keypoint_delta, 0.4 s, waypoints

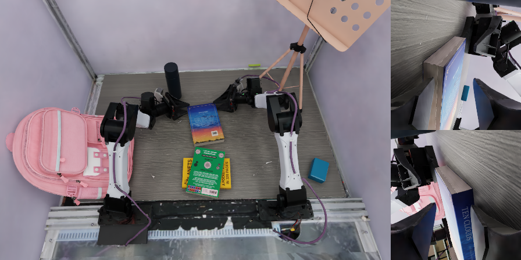R 74 935 692, -91 33 24, 31 94 -10, 44. L -82 923 667, 80 28 53, 23 -96 15, 45. Camera 964, -3 86 51, 100 4 0

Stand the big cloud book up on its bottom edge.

R492481490493479482490490497 L509482494511482479515476499
